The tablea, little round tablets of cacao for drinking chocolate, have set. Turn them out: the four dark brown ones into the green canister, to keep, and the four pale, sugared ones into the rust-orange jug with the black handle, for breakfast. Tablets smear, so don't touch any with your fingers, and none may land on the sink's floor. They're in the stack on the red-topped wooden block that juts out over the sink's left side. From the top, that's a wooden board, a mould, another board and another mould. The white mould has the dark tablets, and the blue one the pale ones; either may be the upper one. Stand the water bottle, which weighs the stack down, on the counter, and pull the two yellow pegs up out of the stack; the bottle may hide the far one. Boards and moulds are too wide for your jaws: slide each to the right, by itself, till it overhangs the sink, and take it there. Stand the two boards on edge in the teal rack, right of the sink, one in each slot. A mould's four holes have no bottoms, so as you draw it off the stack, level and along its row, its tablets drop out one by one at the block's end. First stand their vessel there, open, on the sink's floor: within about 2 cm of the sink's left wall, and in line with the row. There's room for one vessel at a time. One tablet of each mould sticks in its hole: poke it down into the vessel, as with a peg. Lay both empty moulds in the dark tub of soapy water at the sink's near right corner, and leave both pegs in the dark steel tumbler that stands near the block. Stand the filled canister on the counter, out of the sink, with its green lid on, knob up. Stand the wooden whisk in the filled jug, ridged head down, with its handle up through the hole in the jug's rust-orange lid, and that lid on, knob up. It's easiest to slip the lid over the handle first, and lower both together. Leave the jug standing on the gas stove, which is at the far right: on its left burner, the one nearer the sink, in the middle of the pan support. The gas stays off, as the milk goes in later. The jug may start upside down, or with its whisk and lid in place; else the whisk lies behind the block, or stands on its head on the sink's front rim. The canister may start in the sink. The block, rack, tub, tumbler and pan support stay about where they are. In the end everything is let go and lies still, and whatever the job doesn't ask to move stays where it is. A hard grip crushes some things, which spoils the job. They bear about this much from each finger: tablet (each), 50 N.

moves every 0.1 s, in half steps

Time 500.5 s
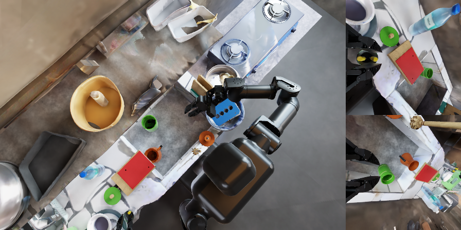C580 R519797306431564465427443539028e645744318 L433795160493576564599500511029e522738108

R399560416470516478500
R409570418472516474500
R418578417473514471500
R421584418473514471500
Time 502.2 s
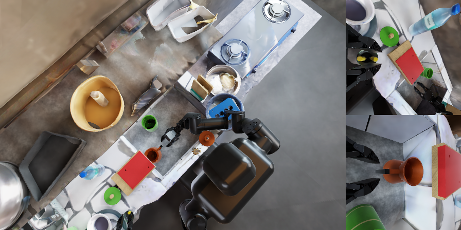C580 R482857263450571450430501571039e595789290 L433795160493576564599500511029e522738108

R481522486505498497500
R474532473
R473540471
R478540476
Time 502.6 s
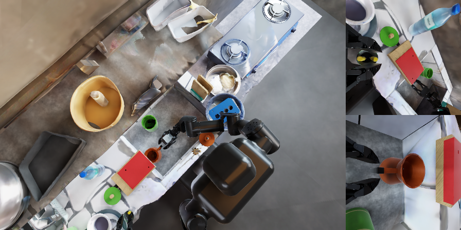C580 R477864258451572452430500571039e588789287 L433795160493576564599500511029e522738108

R482534480
R490518490501500497461e481494506
R498506496501500497461e491494512
R500500504503500501470
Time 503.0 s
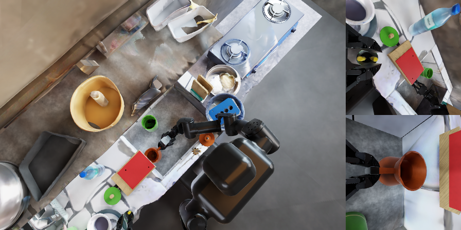C580 R475867256451573452430500571016e584789286 L433795160493576564599500511029e522738108

R501502502502500499486
R501502502502500499485
R503502501500500500485
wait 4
R505484504
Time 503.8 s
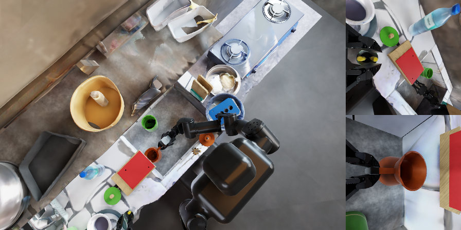C580 R475866257451573452430500571016e585789287 L433795160493576564599500511029e522738108

R510466510
R536454540
R560450568
R563426577
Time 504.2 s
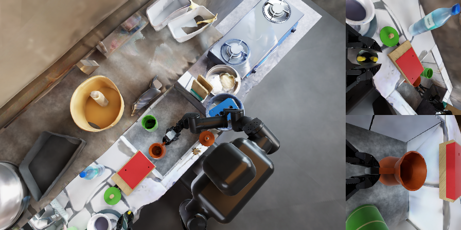C580 R486859267453574453430501571016e595787294 L433795160493576564599500511029e522738108

R546394564
R516360537498502505490
R504352528500504504490
R499346519500504504490
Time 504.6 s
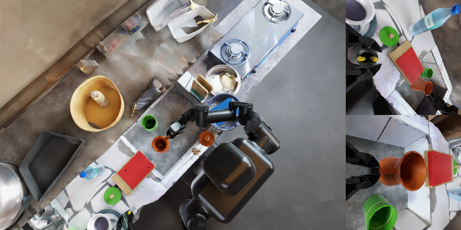C580 R491835275452574453432502573016e604783302 L433795160493576564599500511029e522738108

R497344524501504506490
R504348532501504506490
R510350538501504506490
R525360555501506506490
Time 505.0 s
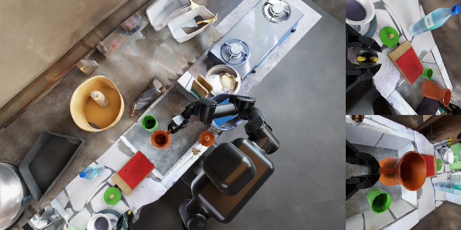C580 R495807282450574455435502576016e604778310 L433795160493576564599500511029e522738108

R537370567503508505490e513468536
R553390580502510504490e532468533
R562400587502512504490
R571410596501514502490 L500500521500502500500
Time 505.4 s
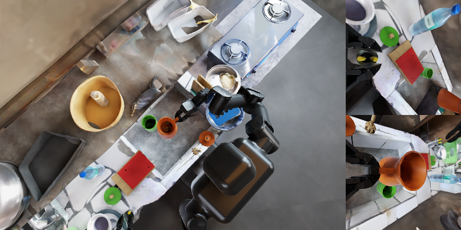C580 R507786298446574459440501580016e611770317 L433795161493576564599500511029e521738108

R572412593502512504490 L500500541499506498500
R573416595502514504490 L501502584498512501500
R573416595502514504490 L501504614498516501500
R577422595502516504490 L504502637498520501500
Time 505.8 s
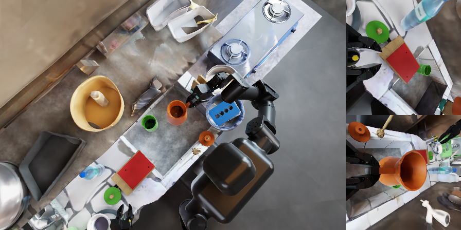C580 R522770316442573464447501585016e624762319 L433796178498577563600500504029e514738109

R582428599503520501490 L503502642498520501500
R592442598501526502490e577456487 L507502647498518501500
R599452596502532504490e581464474 L509506646497518499500e396514530
R607470596501540502490 L518510645497514499500e394514540
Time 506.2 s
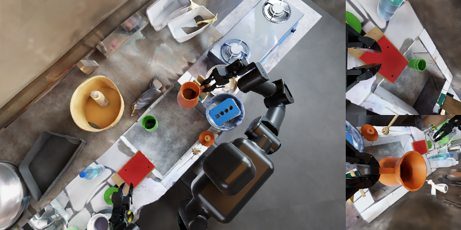C580 R541759335436573476465499594016e638756316 L434797207505579561600500493029e494739113

R613482589501544502490 L523512645498510501500
R616492587499548503490 L536518640498506501500
R617494584499548503490e559496440 L540522635
R617496584499548503490e556488444 L548528629498498501500
